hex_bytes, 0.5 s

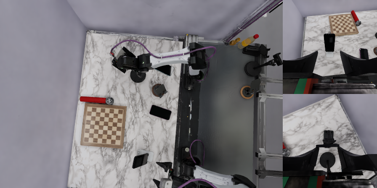R -118 899 284, -63 63 46, 53 -9 84, 71. L 79 813 -349, -91 38 17, 19 1 98, 87. Camera 1054, 0 100 8, 100 0 0

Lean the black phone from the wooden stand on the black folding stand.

7B37D28838167F67ECA7C80080080080080080000F
